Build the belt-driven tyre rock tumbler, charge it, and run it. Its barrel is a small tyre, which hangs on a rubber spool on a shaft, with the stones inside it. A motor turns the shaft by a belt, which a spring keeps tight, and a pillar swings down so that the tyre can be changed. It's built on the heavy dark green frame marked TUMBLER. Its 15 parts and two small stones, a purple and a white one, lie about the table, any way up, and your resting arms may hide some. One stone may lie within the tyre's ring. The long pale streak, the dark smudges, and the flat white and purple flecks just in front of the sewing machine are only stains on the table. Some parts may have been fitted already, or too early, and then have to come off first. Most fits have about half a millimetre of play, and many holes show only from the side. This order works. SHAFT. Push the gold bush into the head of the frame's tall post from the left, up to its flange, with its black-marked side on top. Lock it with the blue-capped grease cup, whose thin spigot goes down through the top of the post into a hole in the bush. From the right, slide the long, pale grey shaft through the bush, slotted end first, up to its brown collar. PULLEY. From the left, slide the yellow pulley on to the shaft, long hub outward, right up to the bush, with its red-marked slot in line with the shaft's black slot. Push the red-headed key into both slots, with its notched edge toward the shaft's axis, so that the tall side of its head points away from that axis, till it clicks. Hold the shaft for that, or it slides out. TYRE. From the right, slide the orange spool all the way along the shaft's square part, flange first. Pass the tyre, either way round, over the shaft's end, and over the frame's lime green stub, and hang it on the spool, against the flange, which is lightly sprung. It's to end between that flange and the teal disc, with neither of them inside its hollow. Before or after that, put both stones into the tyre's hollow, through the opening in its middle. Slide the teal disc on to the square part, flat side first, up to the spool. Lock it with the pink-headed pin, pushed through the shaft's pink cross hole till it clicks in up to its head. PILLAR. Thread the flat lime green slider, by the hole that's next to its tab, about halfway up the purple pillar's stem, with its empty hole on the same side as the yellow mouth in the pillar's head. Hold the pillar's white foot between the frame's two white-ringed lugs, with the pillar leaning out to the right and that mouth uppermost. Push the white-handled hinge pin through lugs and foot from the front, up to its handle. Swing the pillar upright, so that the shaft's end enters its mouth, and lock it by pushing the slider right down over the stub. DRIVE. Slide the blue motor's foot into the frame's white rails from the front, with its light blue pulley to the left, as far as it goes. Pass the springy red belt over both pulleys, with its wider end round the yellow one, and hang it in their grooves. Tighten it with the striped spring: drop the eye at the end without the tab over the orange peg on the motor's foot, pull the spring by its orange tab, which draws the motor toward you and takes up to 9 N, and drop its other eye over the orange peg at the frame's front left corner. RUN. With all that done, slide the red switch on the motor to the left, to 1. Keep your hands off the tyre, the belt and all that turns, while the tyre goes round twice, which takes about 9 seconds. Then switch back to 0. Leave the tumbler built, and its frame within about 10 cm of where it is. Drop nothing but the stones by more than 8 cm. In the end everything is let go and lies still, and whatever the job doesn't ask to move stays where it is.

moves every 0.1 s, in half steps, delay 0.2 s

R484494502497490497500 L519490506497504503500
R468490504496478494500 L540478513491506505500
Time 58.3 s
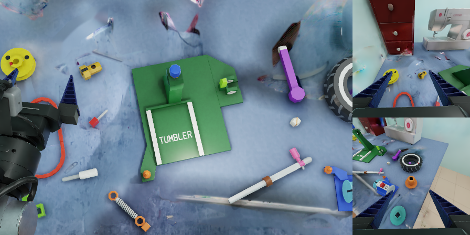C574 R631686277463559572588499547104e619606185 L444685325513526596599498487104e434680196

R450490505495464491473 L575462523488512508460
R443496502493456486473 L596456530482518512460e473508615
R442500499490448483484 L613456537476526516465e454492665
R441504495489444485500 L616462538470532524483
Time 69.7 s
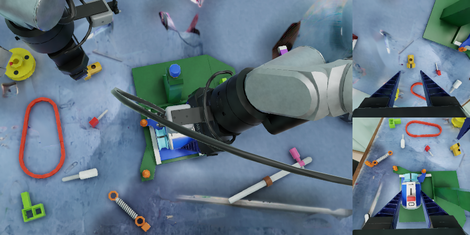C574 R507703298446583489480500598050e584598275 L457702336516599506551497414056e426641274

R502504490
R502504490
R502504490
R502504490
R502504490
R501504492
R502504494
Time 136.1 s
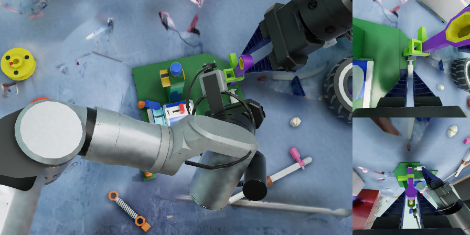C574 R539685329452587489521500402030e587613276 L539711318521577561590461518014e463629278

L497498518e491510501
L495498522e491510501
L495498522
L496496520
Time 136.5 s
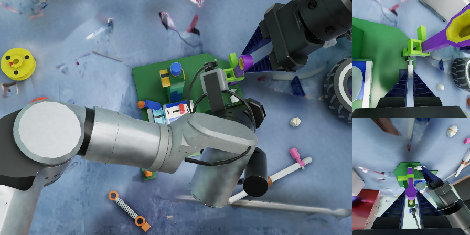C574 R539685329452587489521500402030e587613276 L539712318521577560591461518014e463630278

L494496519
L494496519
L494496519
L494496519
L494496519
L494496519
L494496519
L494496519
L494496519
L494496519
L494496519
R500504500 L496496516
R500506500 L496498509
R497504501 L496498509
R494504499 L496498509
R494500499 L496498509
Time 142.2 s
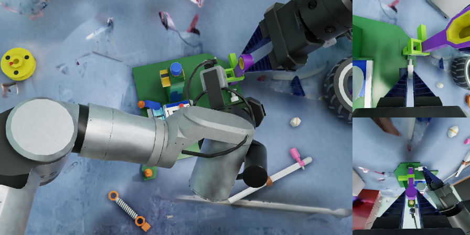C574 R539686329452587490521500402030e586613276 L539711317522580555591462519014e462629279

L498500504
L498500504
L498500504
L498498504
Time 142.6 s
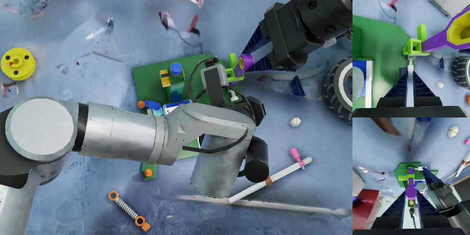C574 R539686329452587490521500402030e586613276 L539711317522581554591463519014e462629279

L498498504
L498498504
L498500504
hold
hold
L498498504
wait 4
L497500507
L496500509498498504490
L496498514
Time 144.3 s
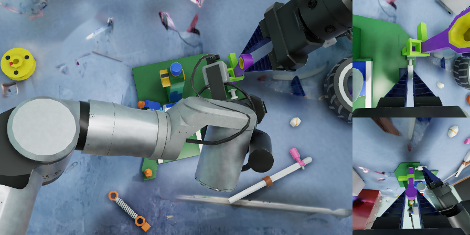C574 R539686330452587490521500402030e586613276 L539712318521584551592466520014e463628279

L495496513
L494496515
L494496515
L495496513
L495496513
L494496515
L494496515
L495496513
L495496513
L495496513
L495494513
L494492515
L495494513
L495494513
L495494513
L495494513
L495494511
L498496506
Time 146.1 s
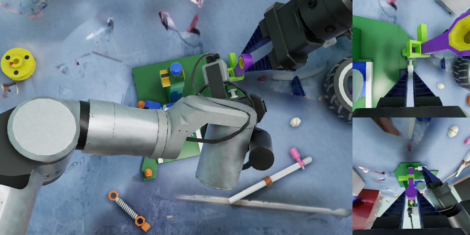C574 R539686330452587490521500402030e586613276 L539711319520583551592466520014e463628279

L498498504
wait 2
L498498506
L496498509
L498500510
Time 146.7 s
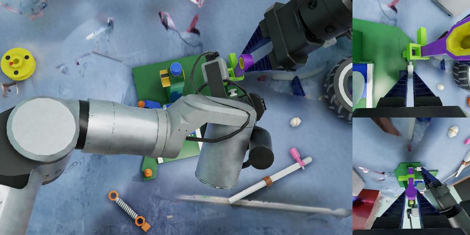C574 R539686330452587490521500402030e586613276 L538711319520583552592466520014e463628279

L496500514
L496498516
L496498514
L497498512
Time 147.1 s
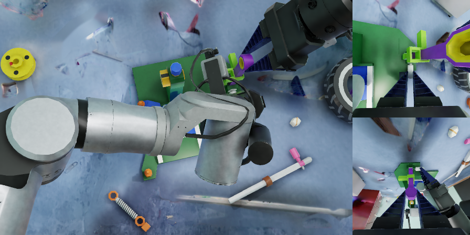C574 R539686330452587490521500402030e586613276 L538711321520583552592466520014e463628279

L496498509
L498498506
L498498506
L498498506
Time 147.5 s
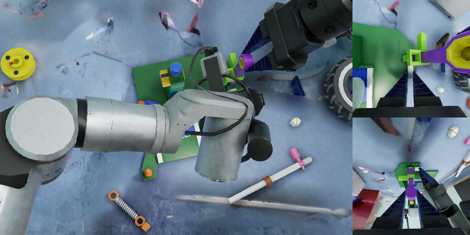C574 R539686330452587490521500402030e586613276 L538711321520583552592466520014e462628279

L498498506
L498498506
L498498506
L498498506
L498498506
L498498506
L498498506
L498498506
R518506503501500494490 L498498506502500501514
R535510509502500490490 L498498506502500501510
R547516511504500486490 L494480493500500500507
R548518510503500484490 L501466461
R546520509503500484490 L500458465
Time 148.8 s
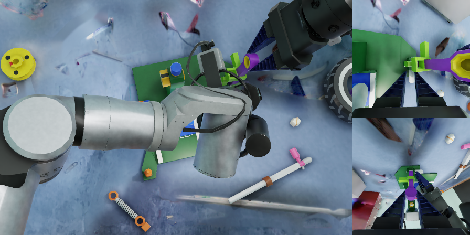C574 R544687331457590491522500402030e586613276 L536709323518583553592466521024e461626279

R544520510504500486490 L501464466
R544526510504502486490 L504482476
R542530509504502484490 L509496484
R537534509503502484490 L505504489
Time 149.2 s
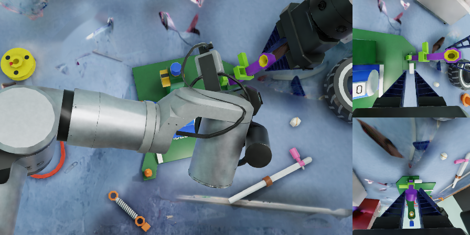C574 R552692332466594493522500402030e585613276 L535702319519583553592466520024e459623281

R534534508502500486490 L505504489
R532538507504500486490 L507504490
R530540506504500486490 L507504488
R524542504504500486490 L507502490
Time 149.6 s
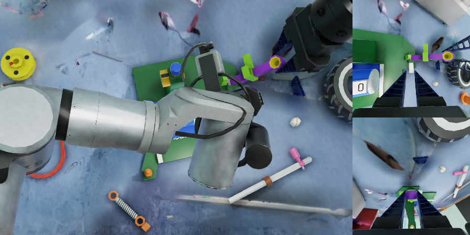C574 R558699334476597495522500402030e584615277 L535702319519583553592466520024e458622281

R520542504504502486490 L502502494
R514544502504500486490 L502502496
R510546502504500486490
R506542502503500488490
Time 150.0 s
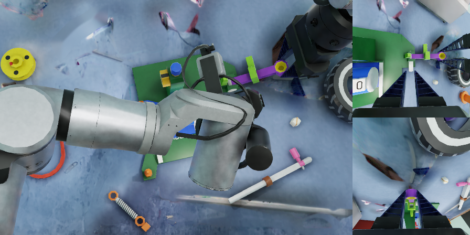C574 R563708335486599497521500402030e583617277 L535702318520583552592466520024e459622281

R504536502502500490490
R502520501501500494490
R502506501
hold
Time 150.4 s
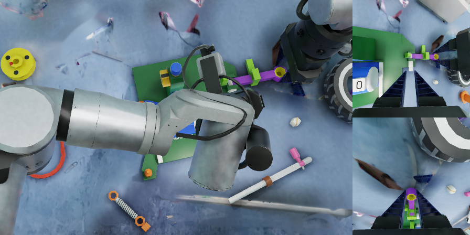C574 R564715335493600498521500402030e581619278 L536702318520583552592466520024e459622281

hold
hold
R500500500500500500515
R500500500500500500515
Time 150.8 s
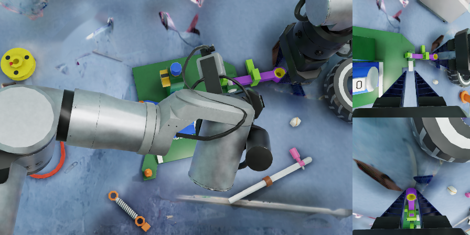C574 R564715335494600498521500402030e581619278 L536702318520583552592466520024e459622281

R499498502502500501511
R498498504
hold
hold
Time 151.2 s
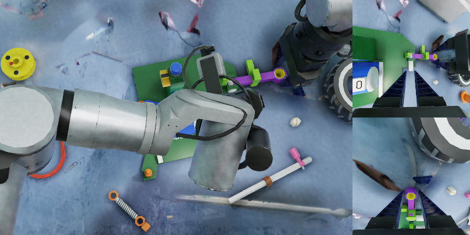C574 R564715335494600498522500402043e581619278 L536702318520583552592466520024e459622281

hold
R501474503
R506452502
R508440482494514499500
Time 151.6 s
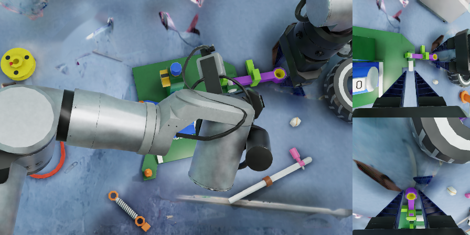C574 R564713335494600498521500402043e582617277 L536702318520583552592466520024e459622281

R505440458486528496500
R507450438477540492495
R508460425471550492495
R511470424469556491500
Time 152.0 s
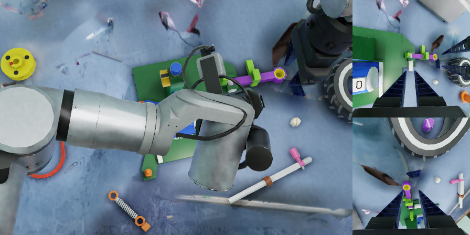C574 R566701328495599490501490400042e587610275 L536702318520583552592466520024e459622281

R509474428469558491500
R507480433469556491500
R510484437470556489500
R508488440472558490500
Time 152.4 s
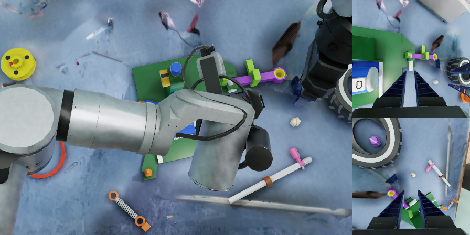C574 R567696313492595470459470414039e590606273 L536702318520583552592466520024e459622281

R507492442471558492500
R506496446469558491500
R507498449467558490500
R507500453469558491500 L517482501494508493500
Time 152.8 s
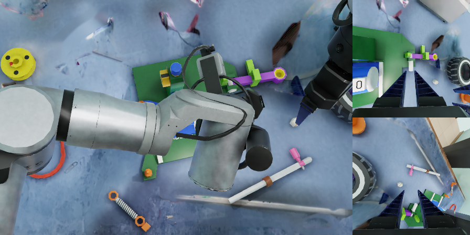C574 R568694301482588456425459448039e594606271 L536702318520583552592466520024e458622281

R508502456469560491500 L532464503488516486500
R505506457469560491500 L547434527488520471540
R505508458469558491500 L559416540490526461540
R502510464469558491500 L545406567504524456540
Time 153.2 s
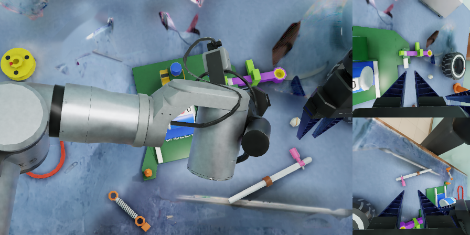C574 R568694293466578448410457495039e598607268 L543696318534584543590457511036e454621281

R501512468469558491500 L533404586516520452525
R499518471469558491500 L506410598526512454512
R498520473469560491500 L489414604533506458500
R499514482483534495500 L486454564521502476500e466530492
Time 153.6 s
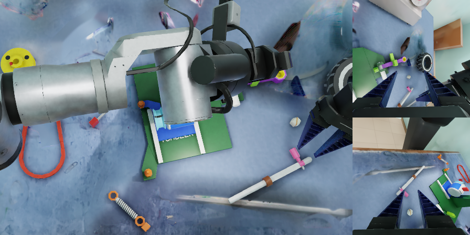C574 R568696287448570451416468543039e603609264 L551676333566562541571430491079e444622282

R502506490494508498500 L491488522505498493500e491520496
hold
L499496502
hold
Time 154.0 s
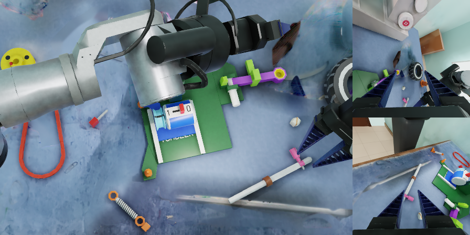C574 R568698285442567454423474558039e607610261 L549671341572552546564425484079e437627280

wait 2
R497510492486524496500 L476472542523498488500
R492520488475550494500 L452446582543494475500
R494530484473552493500 L423450585550488475500
R490532487477544492500 L416456569551486478500
R487528490484532496500 L412462534552482481500
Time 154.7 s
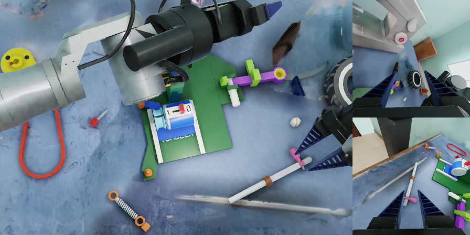C574 R566701283434564461441486579039e608610259 L541661353575528559555424465079e432636276

R486522492488522497500 L408464507555478482500
R493512495494512499500 L403472467547474485500
R499504497e508510491 L387480450539468490500
L380498455523462497500
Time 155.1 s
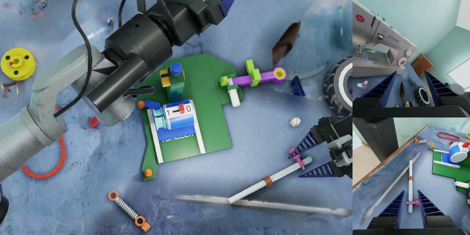C574 R564705282429563468455495589039e610612257 L522654356567493574555437445079e427661258

L371520476510458502500
L372534489501458507500
L376546495496458509500
L381552493493460510500e531526417
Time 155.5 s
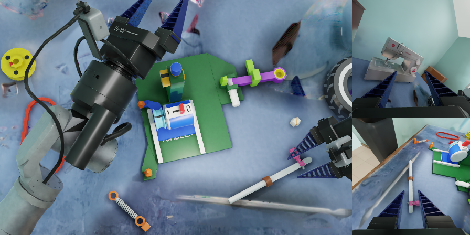C574 R564706282429563468455495589039e611612256 L496656349543485589571445456079e429677233

L382558491492462514500
L384564488490466518500
L388568483488468519500
L390572477487468521500
